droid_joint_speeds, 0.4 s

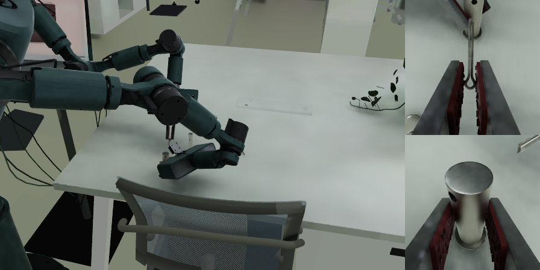R joints 12 97 90 30 -124 -78 43, 399 -56 37, -36 79 -50, 91 41 0, 19. L joints -151 -122 101 -69 -22 106 77, 431 23 76, -27 -59 -76, -93 37 4, 6. Camera 181 -1015 754, 27 80 -54, 95 -32 0

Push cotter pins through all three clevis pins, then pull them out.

[0.00, 0.00, 0.00, 0.00, 0.00, 0.00, 0.00, 1.00, 0.04, -0.03, 0.04, -0.04, 0.04, -0.01, -0.02, 0.97]
